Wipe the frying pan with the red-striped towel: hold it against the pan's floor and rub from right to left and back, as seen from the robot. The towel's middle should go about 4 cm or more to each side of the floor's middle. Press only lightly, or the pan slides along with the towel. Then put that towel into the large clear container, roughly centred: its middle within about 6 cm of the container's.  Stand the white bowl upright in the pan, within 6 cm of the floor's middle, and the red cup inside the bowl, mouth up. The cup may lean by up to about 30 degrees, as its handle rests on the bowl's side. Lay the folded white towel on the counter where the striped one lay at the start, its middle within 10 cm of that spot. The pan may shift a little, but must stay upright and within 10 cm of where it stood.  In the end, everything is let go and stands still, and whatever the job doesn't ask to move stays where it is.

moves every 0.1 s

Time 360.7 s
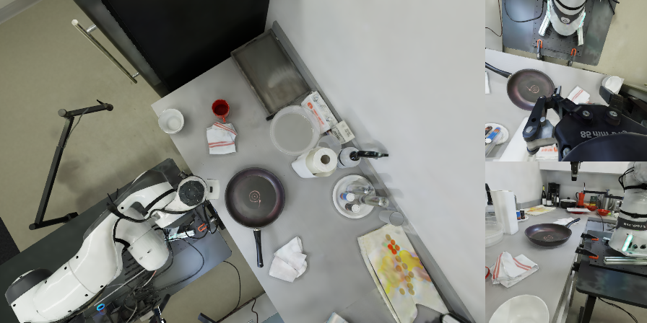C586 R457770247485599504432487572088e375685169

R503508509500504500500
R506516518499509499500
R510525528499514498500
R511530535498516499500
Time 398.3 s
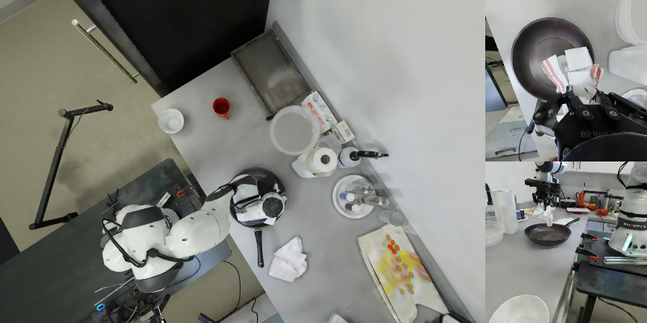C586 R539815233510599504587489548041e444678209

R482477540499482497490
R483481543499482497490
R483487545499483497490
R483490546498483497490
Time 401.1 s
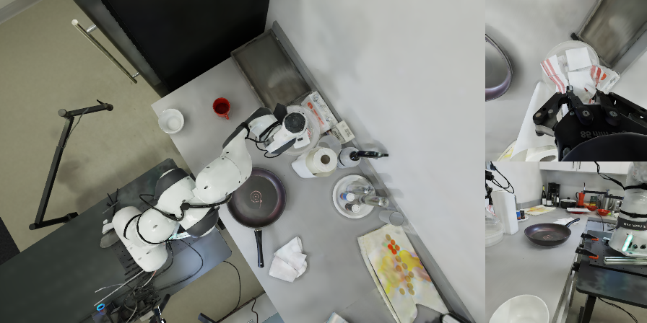C586 R568806313519597515540478589041e465703236

R527547532
R522552527
R515556522
R510556519
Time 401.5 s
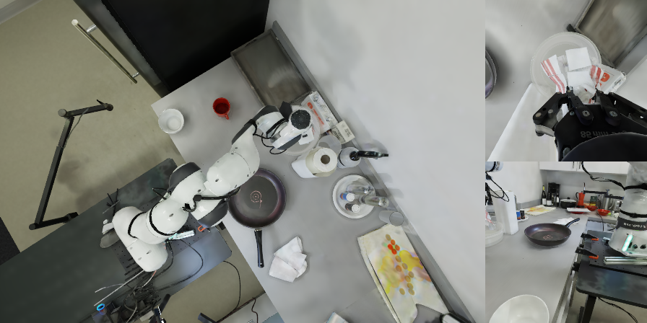C586 R574818317519597514540479589041e471715241

R506556517
R505553516
R504541516
R504537516501499497490
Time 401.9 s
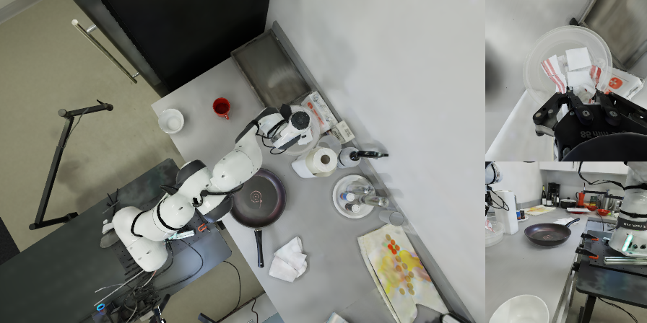C586 R575830318517598513540481589041e474724243

R504533515501499497490
R503531514501499497490
R501530514
R499527513
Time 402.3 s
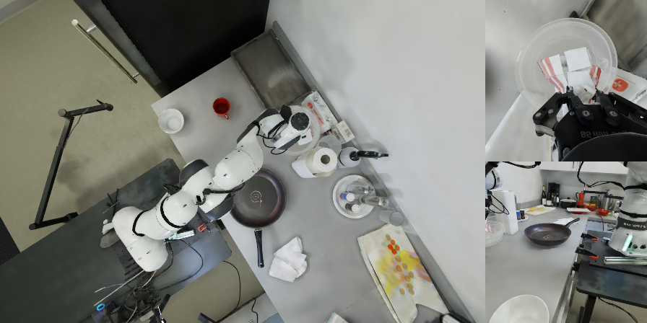C586 R577835318518597513540480590041e475729244

R498526513
R497525513
R497525513
R496527514
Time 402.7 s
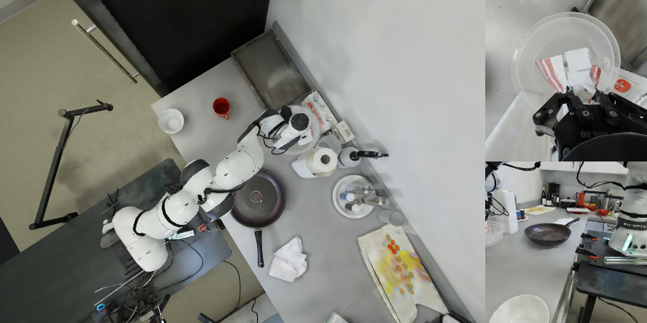C586 R578837318519597513540480590041e475731245

R495529514
R494529514
R493528513
R492527513
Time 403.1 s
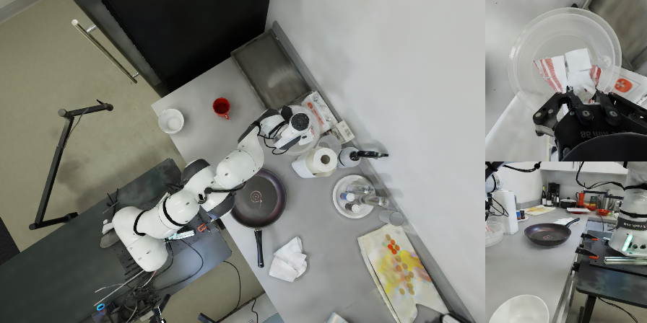C586 R579838319519597513539480590040e476732245

R492527513501500500540
R491526513501500500540
R491526513501500500540
R494520512501500499535
